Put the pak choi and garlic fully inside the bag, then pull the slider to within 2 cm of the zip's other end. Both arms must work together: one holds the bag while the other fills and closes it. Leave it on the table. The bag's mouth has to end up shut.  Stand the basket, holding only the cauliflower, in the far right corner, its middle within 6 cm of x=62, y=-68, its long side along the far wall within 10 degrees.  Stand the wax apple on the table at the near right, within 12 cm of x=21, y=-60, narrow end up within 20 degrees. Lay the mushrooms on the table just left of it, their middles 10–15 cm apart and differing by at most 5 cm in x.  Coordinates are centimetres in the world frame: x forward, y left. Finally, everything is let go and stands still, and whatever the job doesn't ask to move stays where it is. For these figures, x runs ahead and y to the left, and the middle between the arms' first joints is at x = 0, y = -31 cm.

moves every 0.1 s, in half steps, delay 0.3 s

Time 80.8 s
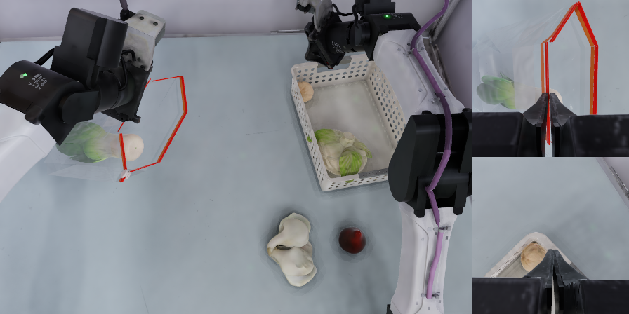C563 R533677402441569542555495584000 L459641349515573567592515463002

R508604464469504486500
R520600459471504488500
R528598453469504488500
R539596446469504488500
R547592440469504488500
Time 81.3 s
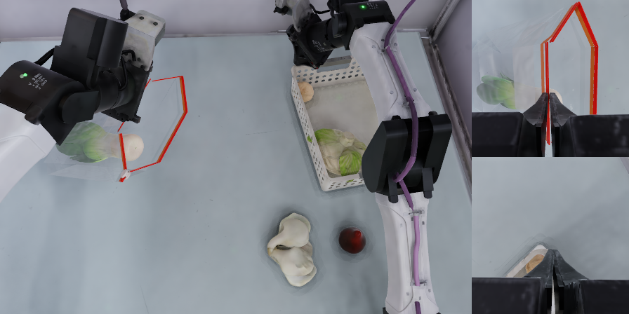C563 R531682402446575538555498584000 L459641349515573567592515463002

R553592433467504488500
R564592429465504488500
R568592431467504488500
R565576441474502491500
R554522455494500504500
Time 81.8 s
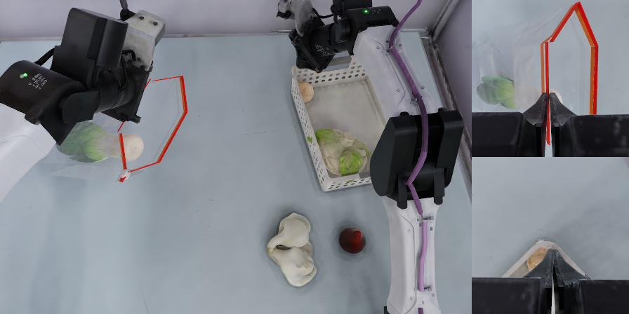C563 R536687396448578534555501583000 L459641349515573567592515463002

R548476466511500515500
R545466474526498533536
R539472486540498548536
R528490495542496550540
R516504503540494548524
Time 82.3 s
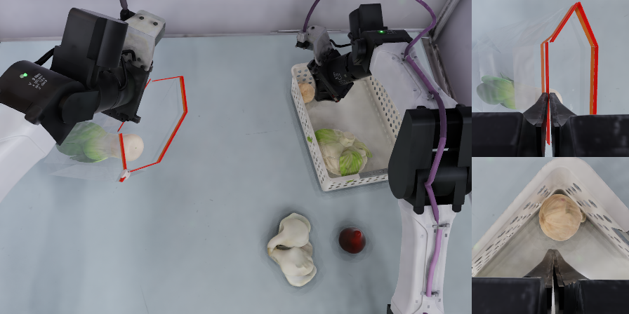C563 R547694386448580529558508581008 L459641349515573567592515463002

R495498516530492536519
R485488517521492523507
R481478515515492515500
R484486505507494510500
R486494499501494510500
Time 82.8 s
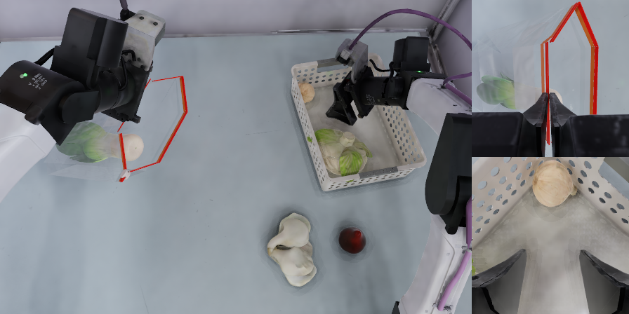C563 R553695384433561543558506581057 L459641349515573567592515463002

R486498493500496508500
R490500494498496506500
R494504494
R496504494
R498506496
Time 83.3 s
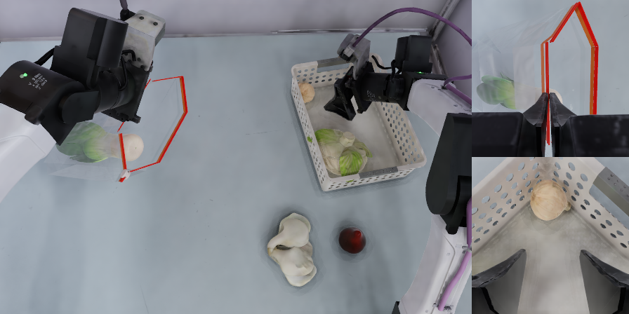C563 R552692386430556544556504583057 L459641349515573567592515463002

R498506496
R500506496
R500506496
R500506496
R500506496
R500506496
R500506498
R500504498
R500504498
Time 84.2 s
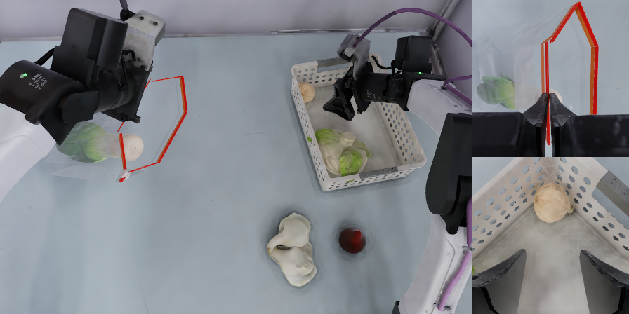C563 R551692386429555543555505583057 L459641349515573567592515463002

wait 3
R488512509
R473520517
R459530526
R454540538
R472538539
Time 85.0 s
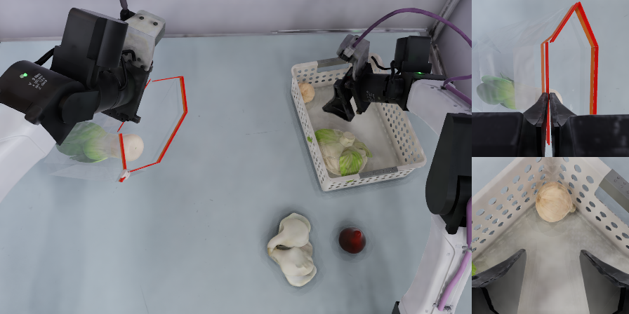C563 R549692385428556542554506584057 L459641349515573567592515463002

R484528543504506498495
R491510550508508498495
R487500555512506497500
R485500555510506497500
R486504545508506496500
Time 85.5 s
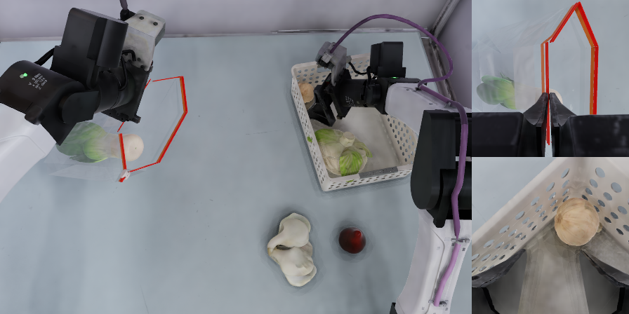C563 R541699386427556539553510584053 L459641349515573567592515463002

R490506542508506496500
R492506540508506498500
R492504542508504498500
R492502540508504498500
R494500536508504498500
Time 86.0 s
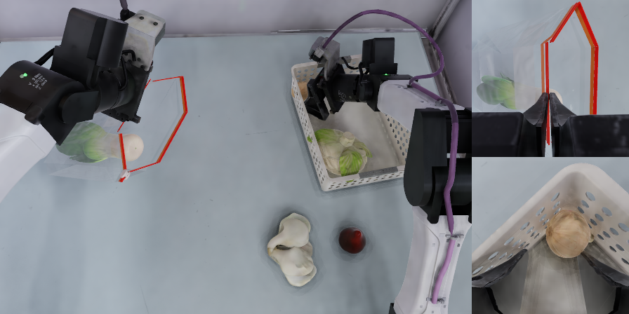C563 R538699389428557540554509584053 L459641349515573567592515463001

R498500530508504498500
R498500532508504498495
R496500532508502498495
R496500534508502496491
R494500534508502498494
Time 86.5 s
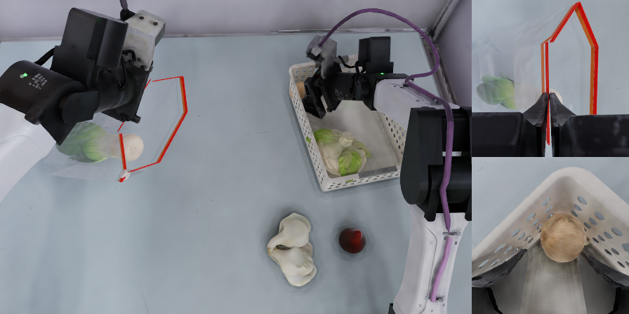C563 R537699390428556540554509584050 L459641349515573567592515463001

R494500530508504498491
R495502528506504498494
R497502528506504498491
R499502528506502498494
R499502528506502498490
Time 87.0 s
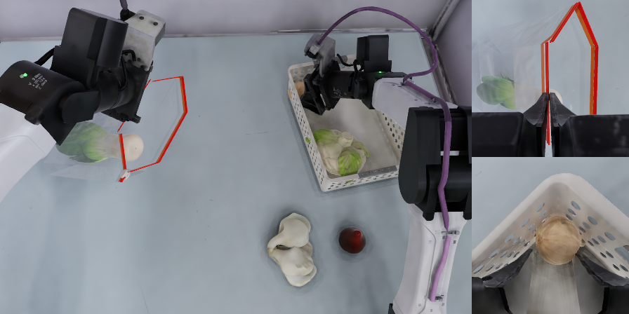C563 R536699391428556540554509584039 L459641349515573567592515463001

R501502526506502498493
R501502522506502498495
R501500516506502498500
R501496512506502498500
R503496510
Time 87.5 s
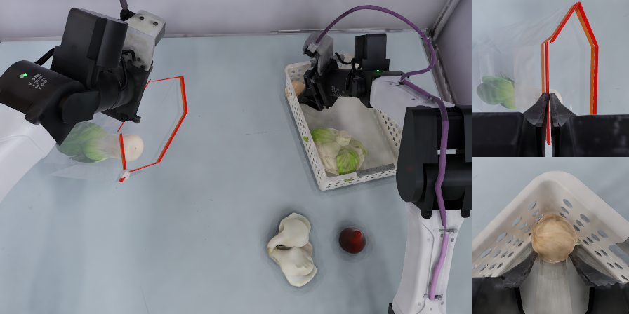C563 R536700393428556541554508584028 L459641349515573567592515463001

R504496506
R502496504
R502498502
hold
hold
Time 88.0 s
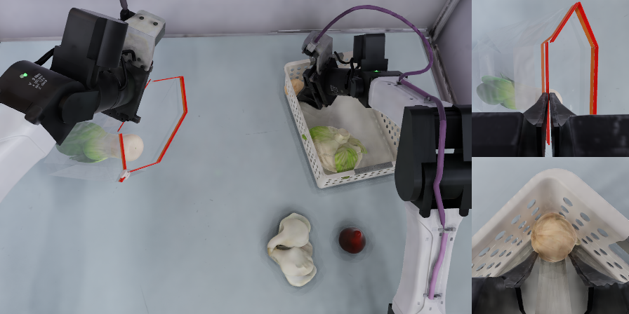C563 R536700394429556543555506583028 L459641349515573567592515463001

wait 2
R512488493498500500507
R523478485498502500507
R527468481488514501509
R525460477478528505500
R525452477466544506505
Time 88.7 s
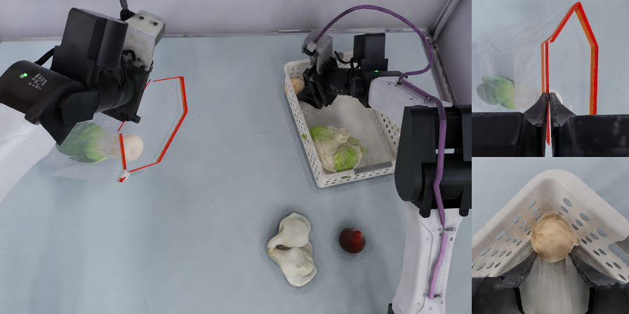C563 R536700395429556543555506583033 L459641349515573567592515463001

R523446477459556510500
R519448475453562512505
R517454473449566511500
R515458473445568511505
R511454477447568511500
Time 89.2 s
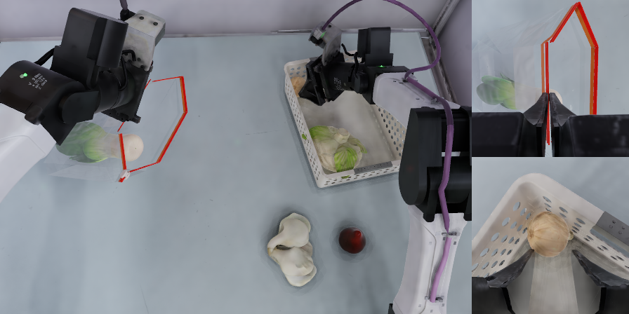C563 R539694395437560550571518568040 L459641349515573567592515463001

R505454482449568511500
R503462482449568511500
R499476484447570511500
R497496484445570511500
R495522480439570511505
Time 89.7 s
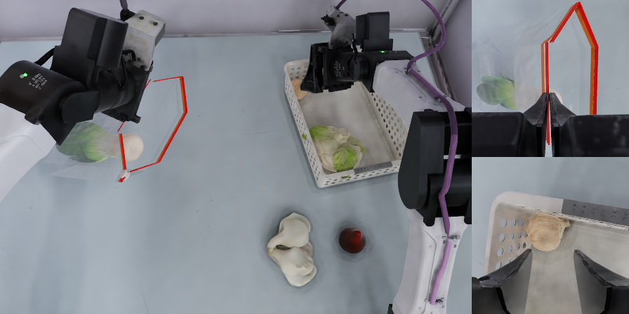C563 R539687396454571554589539525044 L459641349515573567592515463001

R495546474433568511505
R498554470431568509505
R498546468433568509500
R500536466442560507500
R502528462448550503500
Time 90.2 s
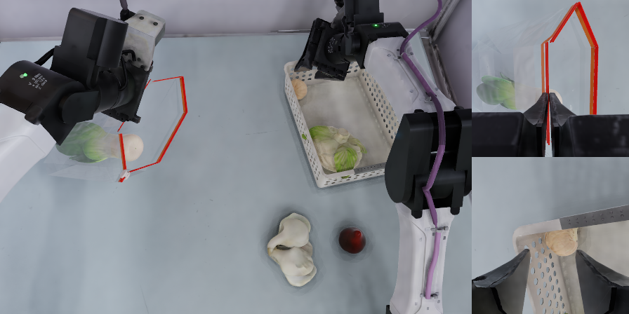C563 R536685401465579551587547485049 L459641349515573567592515463001

R506526458460534500500
R508528456468522498500
R510528454474512497500
R508524462478506495500
R508522466482504495500
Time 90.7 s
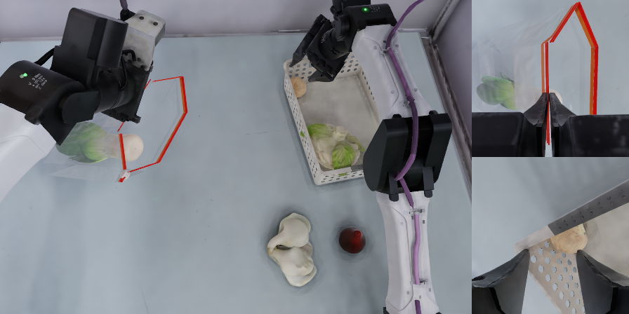C563 R535687402473587542576546454050 L459641349515573567592515463001

R508520468482504495500
R505518474486502495500
R503514480490500497500
R503512490
R500508496
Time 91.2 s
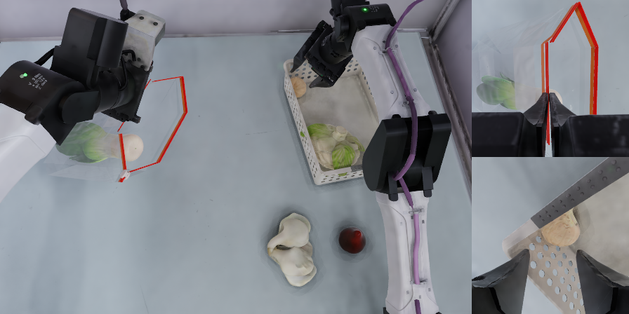C563 R536688399475589537575542449050 L459641349515573567592515463001

R500508498
R500508498
R500508500
R500506500
R500498504
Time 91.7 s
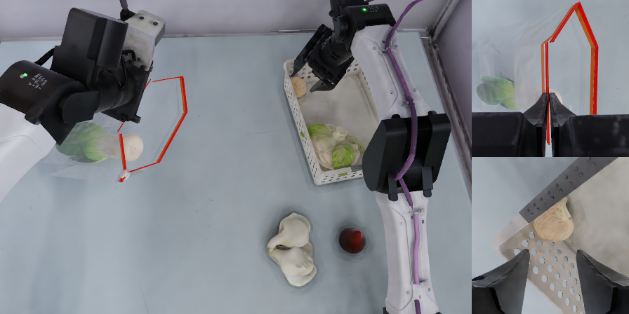C563 R536689397476591535575540448050 L459642349515573567592515463001

R500498504
R500496504
R500496504
R500494506
R500492506
R500492506
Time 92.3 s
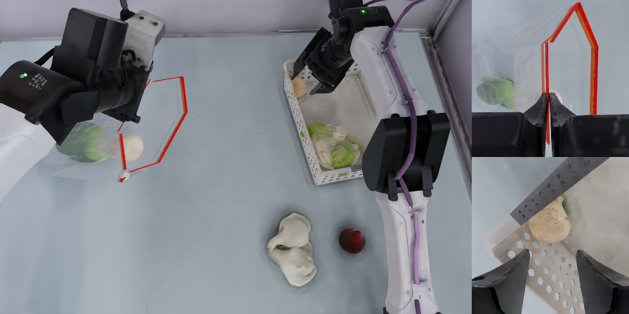C563 R536691396476591534576539448050 L459642349515573567592515463001

R500492506
R500492504
R500492502
R496502506
R494512508
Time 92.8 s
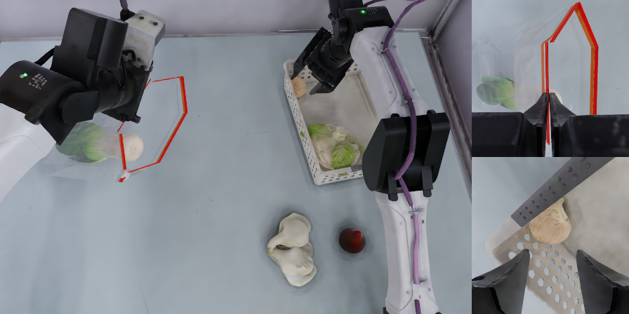C563 R536691397476591534576540448050 L459642349515573567592515463001

R492520510
R490528509
R488538507
R486544505
R488544503
R490540503
R492530504
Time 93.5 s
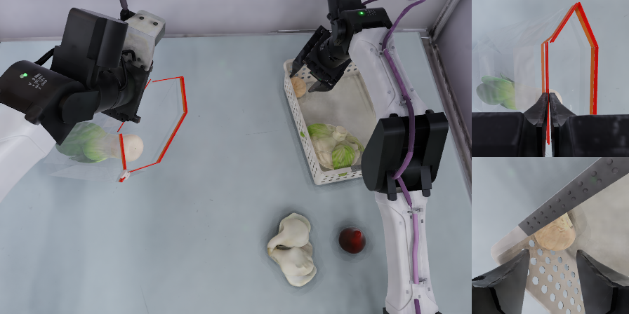C563 R535692399475590537576541449050 L459642349515573567592515463001

R492528506
R492528508
R490528507
R492522508
R492514508
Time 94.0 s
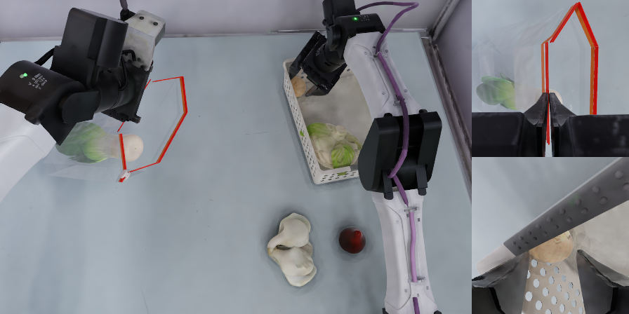C563 R535698399475590535576540449050 L459642349515573567592515463001

R492506508502502500495
R492502508502502500495
R492504508502502500489
R494504506502502500493
R496504506500502500488
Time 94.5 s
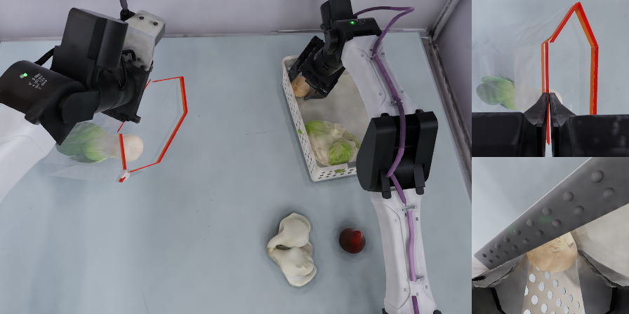C563 R535700400475591534576540449046 L459642349515573567592515463001

R498502504500502500488
R500502502500502500488
R502504494496502498494
R502504492496502498494
R502504492496502498494
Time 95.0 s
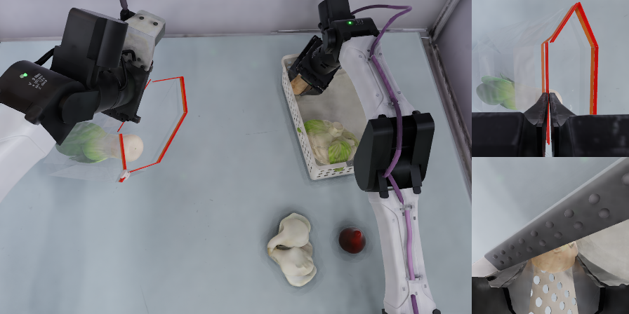C563 R533700401475590536576541450038 L459642349515573567592515463001

R502504492498500500504
R502504492
R502502492
R502500494
R502500494
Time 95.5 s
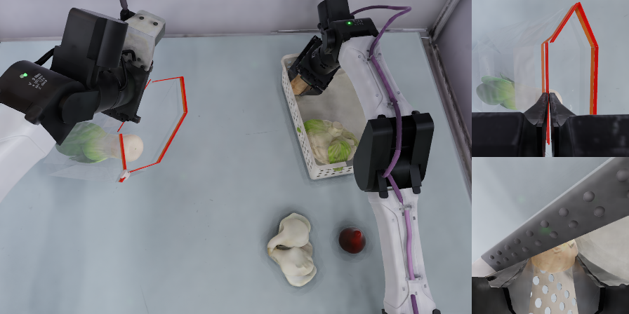C563 R533700401475590536575541449038 L459642349515573567592515463001

R502500494
R502500494
R502500494
R502500494
R502500494
R500502494
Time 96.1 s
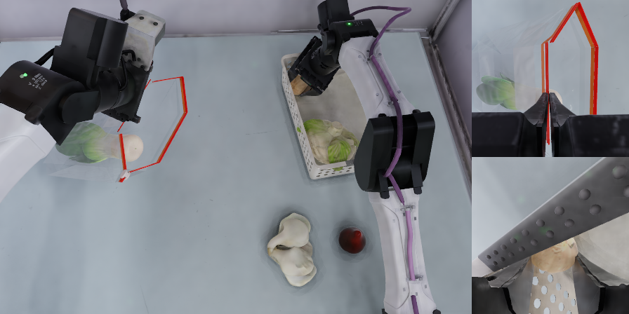C563 R533700401475590536575541449038 L459642349515573567592515463001

R500502494
R505482486 L506508496
R509464480 L512516495
R511442475 L518524493
R509420474504496504500 L522526493500500498500
R507388476515486515500 L528522491
